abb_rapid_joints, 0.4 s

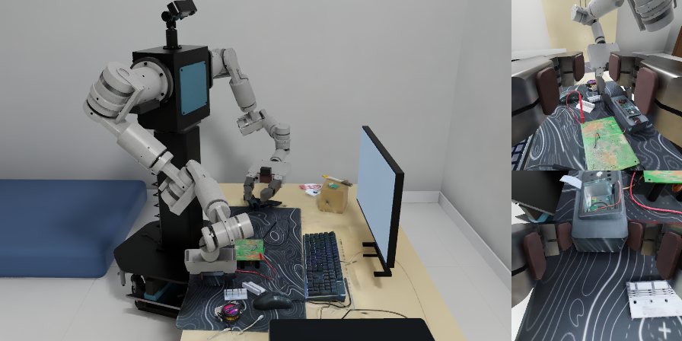R joints 140 -96 -17 -58 143 -121 20, 298 -335 29, -28 65 -70, 93 37 -3, 70. L joints -101 -65 148 -101 -110 29 90, 375 -120 258, 8 -99 -8, -100 -7 -4, 46. Camera 940 -1678 962, -32 88 -34, 94 34 0
T_ROB_R: MoveAbsJ [140.1,-96.5,-17.0,-57.8,143.4,-121.2,19.9], vmax, fine, tool0;
T_ROB_R: g_MoveTo 69.5;
T_ROB_L: MoveAbsJ [-101.0,-65.5,148.3,-101.1,-109.6,28.7,90.0], vmax, fine, tool0;
T_ROB_L: g_MoveTo 46.0;

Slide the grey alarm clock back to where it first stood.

T_ROB_R: MoveAbsJ [140.1,-96.5,-17.0,-57.8,143.4,-121.2,19.8], vmax, fine, tool0;
T_ROB_R: g_MoveTo 71.1;
T_ROB_L: MoveAbsJ [-100.8,-65.5,148.2,-101.0,-109.6,28.9,90.3], vmax, fine, tool0;
T_ROB_L: g_MoveTo 44.0;
